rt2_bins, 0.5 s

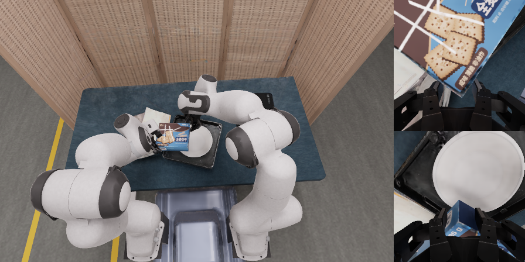R 486 34 132, -19 31 -93, -84 -54 0, 43. L 367 203 128, 10 -24 -97, -85 -53 4, 43. Camera -126 -23 1209, 47 1 -88, -1 -100 -2

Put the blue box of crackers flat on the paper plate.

0 137 84 121 127 127 127 126 138 83 121 128 127 129 127
